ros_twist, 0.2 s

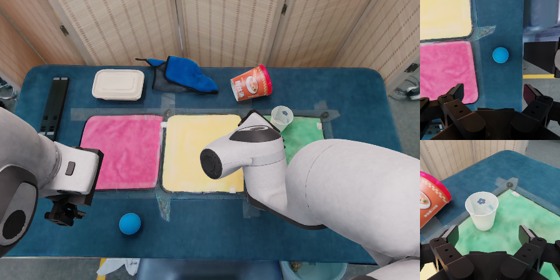R 589 -190 122, 58 -53 -62, -69 -73 -2, 85. L 330 246 307, 1 1 -100, -100 4 -1, 85. Camera 215 -35 869, 41 4 -91, 5 -100 -2

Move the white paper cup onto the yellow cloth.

right_twist: {linear: {x: 0.023, y: 0.003, z: -0.018}, angular: {x: -0.07, y: -0.04, z: 0.06}}
right_gripper: {position: 0.085}
left_twist: {linear: {x: 0.000, y: 0.000, z: 0.000}, angular: {x: 0.00, y: 0.00, z: 0.00}}
left_gripper: {position: 0.085}
